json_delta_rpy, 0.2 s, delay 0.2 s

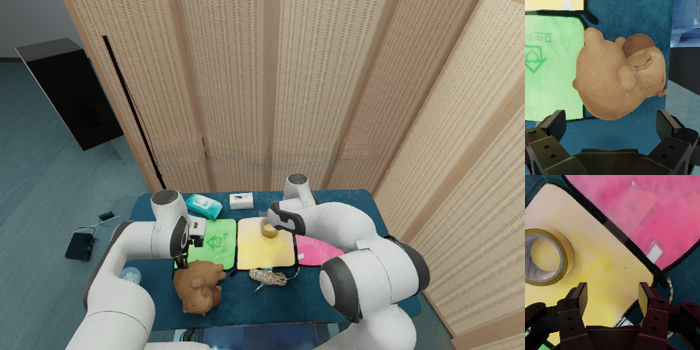R 513 -144 179, 0 -1 -100, -72 -69 0, 50. L 331 256 302, -2 1 -100, -100 -2 2, 85. Camera -96 10 1159, 69 -3 -72, -3 -100 2

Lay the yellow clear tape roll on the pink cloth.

{"right": {"position": {"x": 10.1, "y": 5.0, "z": -7.1}, "rotation": {"roll": 0.2, "pitch": 0.1, "yaw": 2.3}}}
